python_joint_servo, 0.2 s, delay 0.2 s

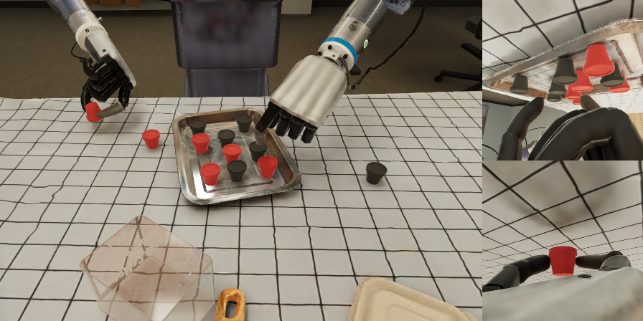R joints 22 -89 -11 -89 -90 71 -93, 316 -235 44, 57 -33 -75, 50 87 1, 26, tips 1 97 116, -10 123 142, -23 81 103, -33 82 79, -50 83 72. L joints -50 -88 -12 -81 71 35 4, 400 76 59, -30 -71 -64, 92 -39 0, 39, tips 17 90 122, 37 122 141, 35 78 87, 45 82 71, 57 85 57. Camera 863 31 362, -79 1 -62, 0 100 1
right.servo_j([0.392, -1.547, -0.196, -1.555, -1.580, 1.235, -1.623])
right.gripper.move(0.026)
right.move_thumb(0.001, 0.097, 0.116)
right.move_index(-0.010, 0.123, 0.142)
right.move_middle(-0.023, 0.081, 0.103)
right.move_ring(-0.033, 0.082, 0.079)
right.move_little(-0.050, 0.083, 0.072)
left.servo_j([-0.865, -1.528, -0.203, -1.407, 1.238, 0.604, 0.072])
left.gripper.move(0.039)
left.move_thumb(0.017, 0.090, 0.122)
left.move_index(0.037, 0.122, 0.141)
left.move_middle(0.035, 0.078, 0.087)
left.move_ring(0.045, 0.082, 0.071)
left.move_little(0.057, 0.085, 0.057)

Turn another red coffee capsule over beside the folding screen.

right.servo_j([0.487, -1.354, -0.106, -1.778, -1.352, 1.081, -1.358])
right.gripper.move(0.010)
right.move_index(-0.010, 0.124, 0.142)
left.servo_j([-0.825, -1.399, -0.182, -1.542, 0.887, 0.695, 0.340])
left.gripper.move(0.045)
left.move_thumb(0.017, 0.091, 0.121)
